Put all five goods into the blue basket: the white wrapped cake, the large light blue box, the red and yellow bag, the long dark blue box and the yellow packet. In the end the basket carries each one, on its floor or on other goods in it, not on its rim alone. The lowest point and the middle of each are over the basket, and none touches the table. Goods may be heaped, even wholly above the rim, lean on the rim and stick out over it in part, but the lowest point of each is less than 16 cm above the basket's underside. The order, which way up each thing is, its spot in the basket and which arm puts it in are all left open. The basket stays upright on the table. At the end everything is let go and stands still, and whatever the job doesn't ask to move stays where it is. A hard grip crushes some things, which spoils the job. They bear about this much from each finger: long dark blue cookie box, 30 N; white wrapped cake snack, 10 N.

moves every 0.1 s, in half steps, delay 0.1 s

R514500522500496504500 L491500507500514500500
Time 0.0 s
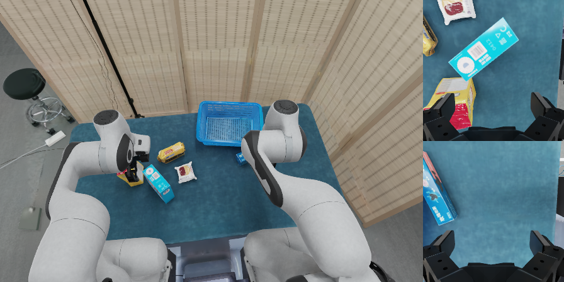C560 R554725362499600498505498400085e562637246 L428727352501600495508495400085e437637239

R527500545497492508500 L482500514502526498500
R541502569497488510500 L473502521502538498500
R551506586492486513500 L465504526500546498500
R554514597490486513500 L462506530500552498500
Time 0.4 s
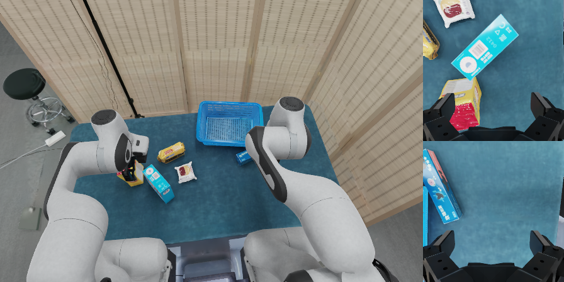C560 R558723368495600499510500400085e562635251 L426726354501600497494498400085e436637239

R555518603490484513500 L462510534498554500500
R551522604490484513500 L462514538498556500500
R547522604490484515500 L461518540496558500500
R543522601492486515500 L461520542496558500500
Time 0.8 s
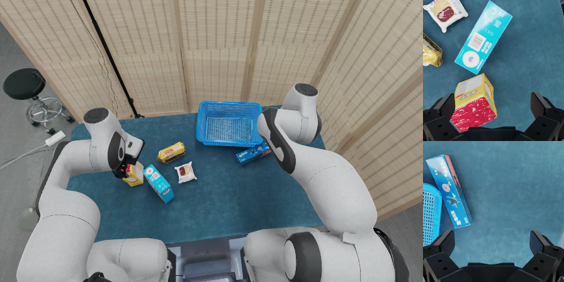C560 R567725380489599496518498402085e564631267 L420726357501600499467500406085e433636242

R543524601492486517500 L459520542496558502500
R541528599492486517491 L459522542498558502500
R541530597492484517491 L459522542498558502500
R540536593492484515491 L459524542498558502500
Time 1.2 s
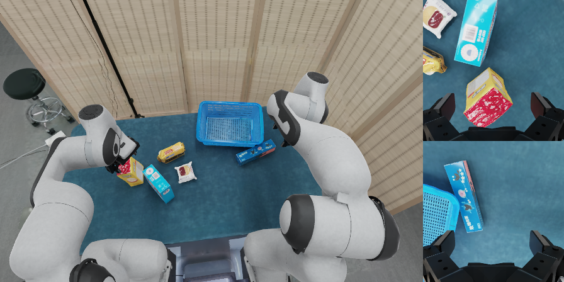C560 R575727393483598494524499403076e564630283 L415728362501600500442501419085e429634247

R540540589492484515500 L459526540498558502500
R539548587492484515500 L457530539496558502500
R539554583492486515500 L457534539496558502500
R539562579492486515500 L457540539496558502500
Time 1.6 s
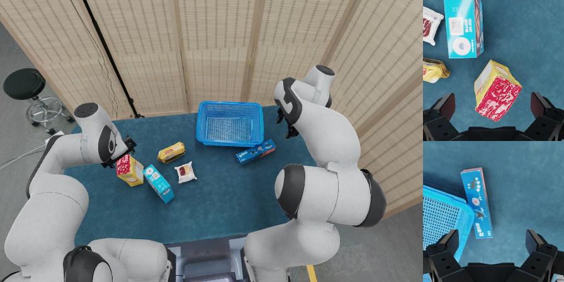C560 R580732404478597492531499405076e564632298 L410729366501600501423502436085e427633252

R538570575492486515500 L459544540498558504500
R535580566492488515500 L460550538498558504500
R530584560492488515500 L462556536498556504500
R519566542495492511500 L471544527496540504500
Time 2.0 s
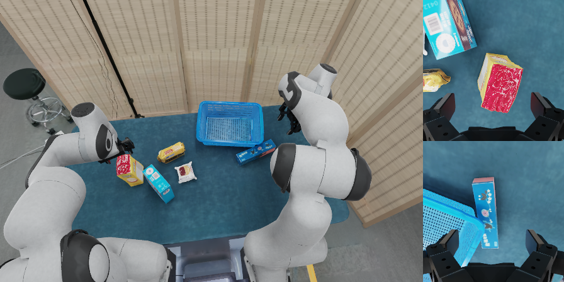C560 R585741413473596489537500407076e565637313 L405734370502600502408502460085e425632258

R513562532495494509500 L473548523496538504500
R507554525497496510500 L477548522498536504500
R504550521499496508500 L477548522498534504500
R502542518499496508500 L480544516498528504500
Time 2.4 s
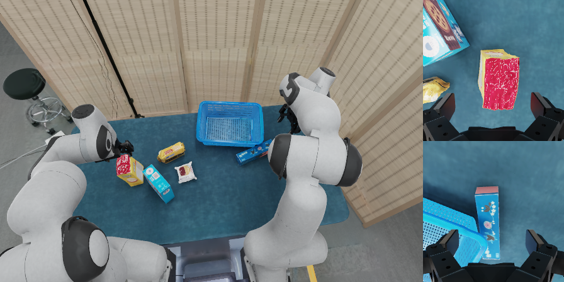C560 R588751417471595486540499408076e566642323 L402740373502600502402502480085e424631264

R502540516499498506500 L485544512496518504500
R500538516 L489542509496512504500
R500536516 L491540507496508504500
R500534516 L491540505498506502500
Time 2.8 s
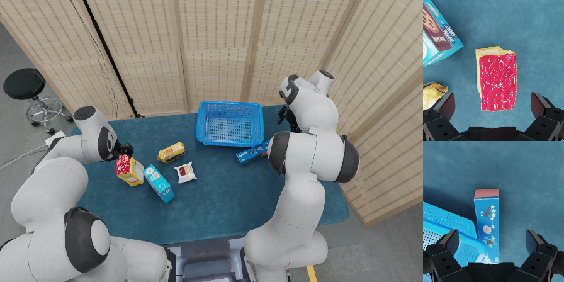C560 R588755417470594485540498409076e566644326 L401744374501600502401501486085e424630267

R500532516 L491540505498506502500
R500532514 L494540503
R500530514 L494540501
R500528514 L496536502
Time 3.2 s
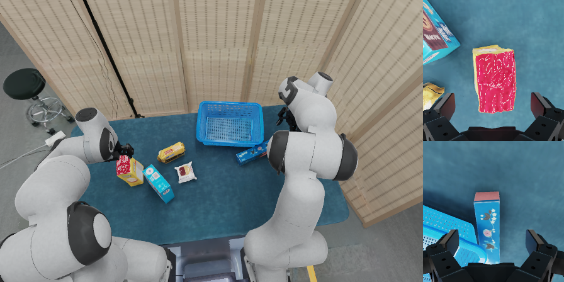C560 R589758418470594485540498409076e566645327 L400747375500600502401500487085e424630270

R500522514 L498530500
R498518514 L498524500
R498514514 L500520500
R498512514 L500518500
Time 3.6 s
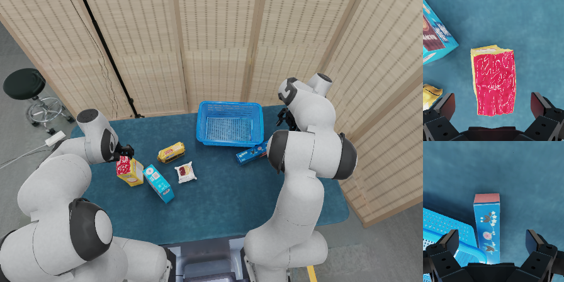C560 R589759418470594485540498409076e566645328 L400748375500600501401500487085e424630272

R499512512 L500518500
R501512510 L500516500
R501510506 L500514500
R502506504 L500508500
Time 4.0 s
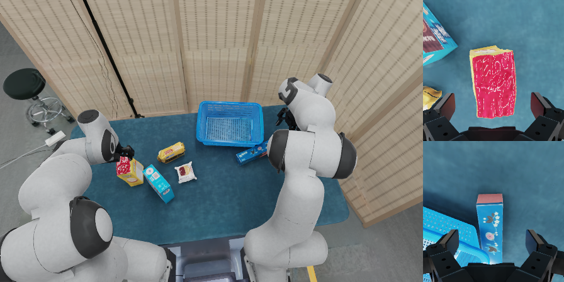C560 R588760419468594486540500408076e567646329 L399750375500600501401500488085e424630273

hold
hold
R498496500 L502496502
R498496498 L502496502
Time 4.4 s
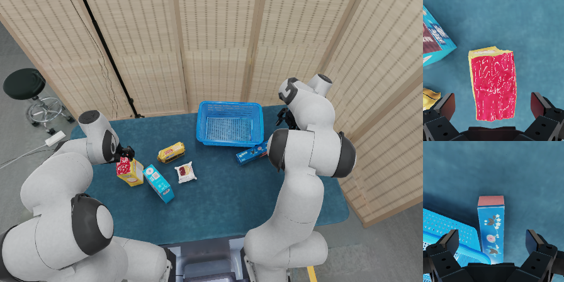C560 R589761420468594486540500409076e567647330 L399751375500600500401500489085e424630274

R498498498 L502496502
R498498496 L500496500
R498498496 L500496500
R498498496 L500496500
R498498496 L500496500
R498498496 L500496500
R498498496 L500496500
R498498496 L500496500
R498498496
R498498496
R498498496
R498498496
R498498496
R491522495 L500524498
R483546492500498500500 L498548498500498500500
R475572491 L496572498
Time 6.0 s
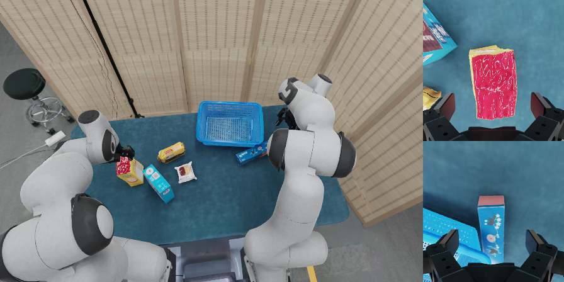C560 R588762419468594485540500409076e567647330 L400751375501600501401501488085e424630275

R471592493500496500500 L496594498
R470604495500494498500 L496594498
R472610497500494498500 L496584500
R476606497 L496560502
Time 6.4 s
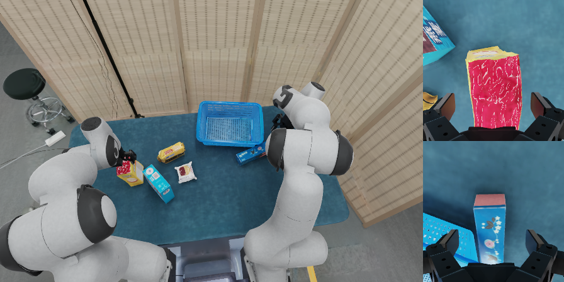C560 R583774417468593485542500409076e566649333 L400762374501600502401502488085e425630280

R478600498 L496538504
R482584498 L496522502
R486568500 L496514502
R491546505 L496512502500500502460
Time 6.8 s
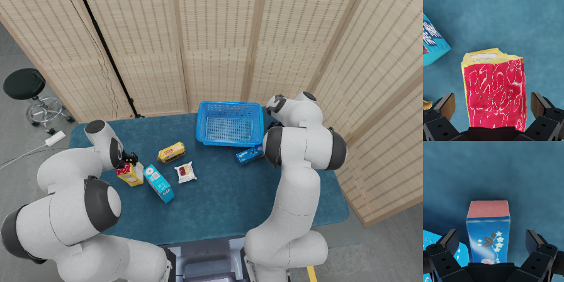C560 R580786415468593484542499409076e566653337 L400765374501600501401501488085e426631285

R497528508 L496514502498500502460
R501516510 L498514502498500502460
R501512510 L498512502498500500460
R501512510502498498470 L498508502500500500460
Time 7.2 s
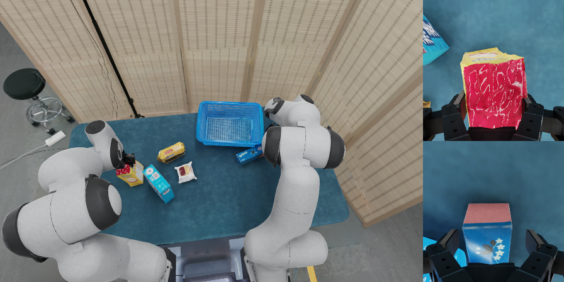C560 R579788415468593484542499409076e565654338 L399765375500600501401501488049e426631285

R501512508502498498470 L498506500498500500460
R499512506502498498471 L498478500498500502460
R500510504500500500487 L498448500498500502460
R500510502 L498418500
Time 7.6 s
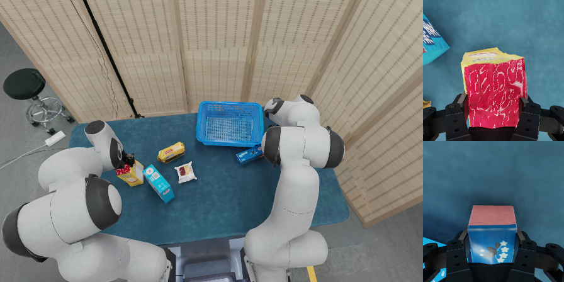C560 R579788416468594485543500410046e565654338 L399765375501600501401501488048e426631285

R500510502 L498390500
R500510502 L502368498
R500510502 L505386494
R510510497 L503384488504496502490
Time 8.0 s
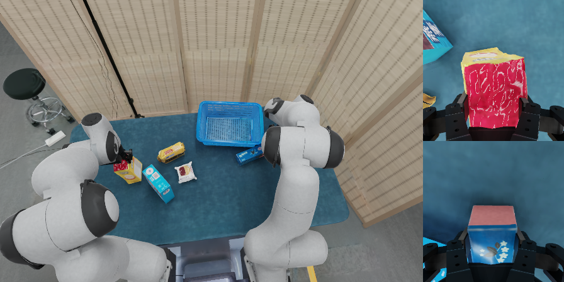C560 R579788416468594485543500410046e565654338 L399755377501600499401501490048e425630280

R523510495 L500384484504494502490
R533510490 L496376481502494504490
R533508490 L494394483502494504490
R546508485 L492388483502494504490
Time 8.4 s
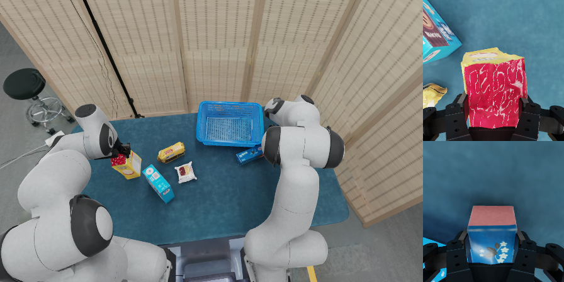C560 R580788416468594486543501410046e566654338 L400745377502600500401502490048e424630273

R555508480 L490386481501494506490
R561506477 L490378479501494506490
R570506472 L494368481501490506490
R574504468 L498364482501488508490
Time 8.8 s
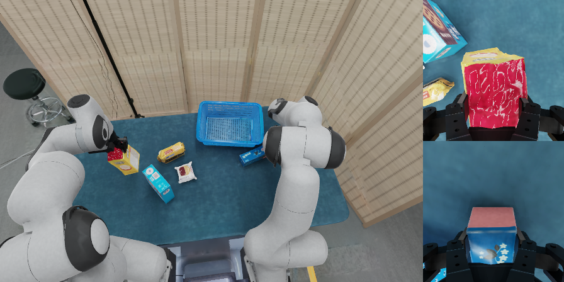C560 R584789415468594486543501410046e567654338 L401733378503600500400503491048e423630267

R564504471 L498382482501486508490
R564502467 L517398490501480508490
R564500467 L535410496499472508490
R550500469 L554428504499466506490
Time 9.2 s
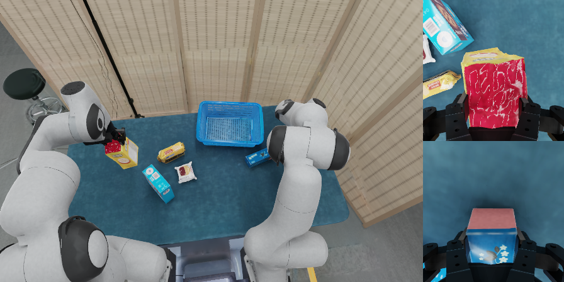C560 R592789412468594487542502409046e569655338 L403720379503600500401503487048e424631264

R537500474 L569440510499464506490
R523498478494498499530 L579454515500462504490
R514498481494496499530 L580464519500460504490
R512498481494496499529 L578472523498460504490
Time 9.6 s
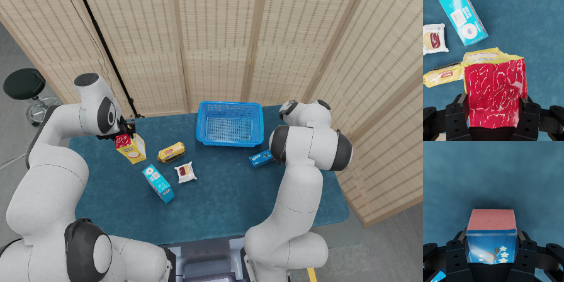C560 R596790411468594488542502409053e571655338 L415715382501600501404502473048e426630264

R512496483494496499516 L575474529498460504490
R496494477501498488500 L575476533498458504490
R479494475507498477500 L575474535498458504490
R457494471514500465500 L574474537500458504490
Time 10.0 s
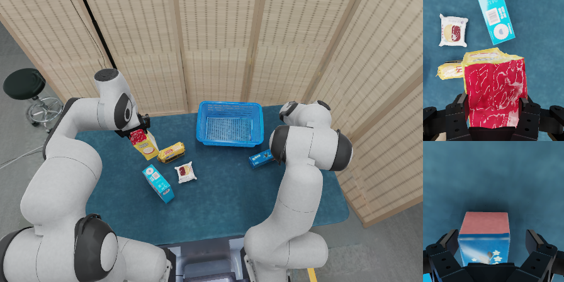C560 R598792409472595487544500410076e569654338 L430715387501600500411501455048e428630269

R434488464519502458500 L574472539500460504490
R422482461521502456500 L574472539500460504490
R422476457523504458500 L576470541500460502490
R446474462517504472500 L576470541500458502490
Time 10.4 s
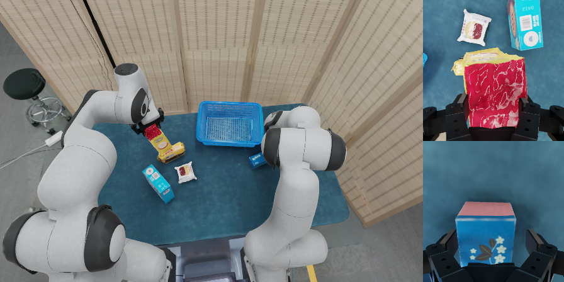C560 R590793407493600495545499411076e563650334 L443715393501600500419501441048e431630275

R469476470512504485500 L576470541502458504490
R492478479507504495500 L576470541502460504490
R507478491504506496500 L578470539502460504490
R507480495504504496500 L578468541502460502490
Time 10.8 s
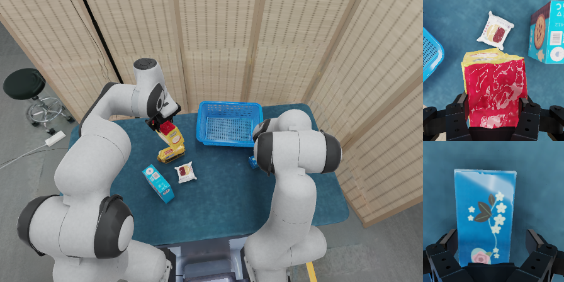C560 R586792404498600498545499411076e558646330 L456716398501600500430501428048e435630282

R500482496504504498500 L576468541500458502490
R492484495 L576468543500458502490
R491488495 L576468543500458504490
R492494495 L576468541500460504490
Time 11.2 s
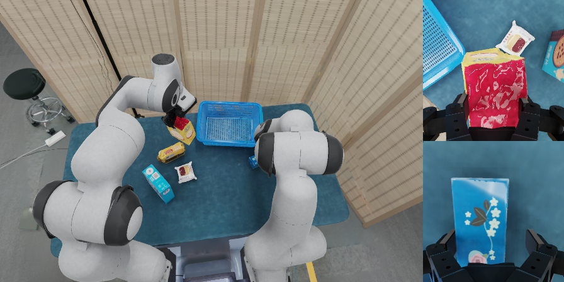C560 R587790403499600500543500410076e558645329 L469716404501600500443501418048e439632290

R494498497 L578468539500460504490
R496502500 L576470539500460504490
R498504502 L576472539500460504490
R500506502 L574476539500460504490
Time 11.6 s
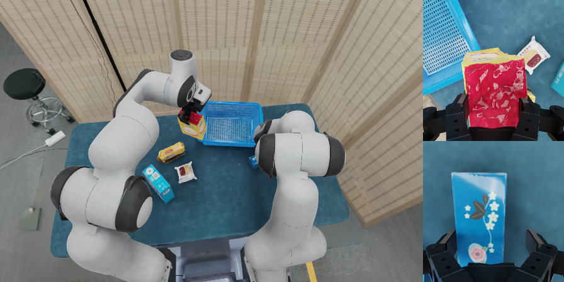C560 R586790403499600500543501410076e558644327 L483717410501600500458501409048e443634298

R502504502 L572480540500460504490
R502504502 L570488540500460504490
R502504502 L568494540500460504490
R502504502 L560508537500462504490
